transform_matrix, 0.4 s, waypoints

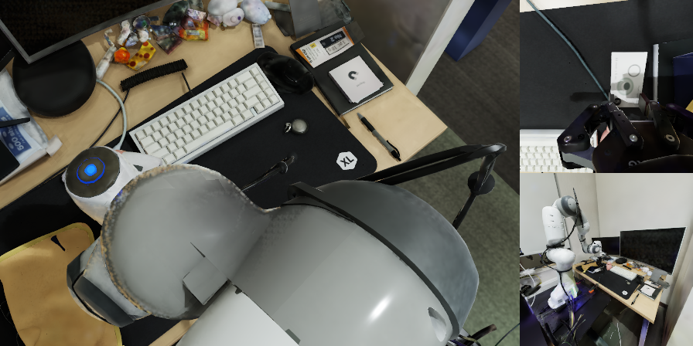R 413 5 68, 1 -1 -100, 21 98 -1, 43. Camera 125 12 936, 25 -25 -93, -71 -71 0
matrix: -0.978 0.208 0.006 0.413 0.208 0.978 -0.007 0.005 -0.007 -0.006 -1.000 0.068; gripper: 0.043

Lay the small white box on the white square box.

matrix: -0.979 0.204 0.003 0.407 0.204 0.979 -0.002 -0.159 -0.003 -0.001 -1.000 0.086; gripper: 0.003
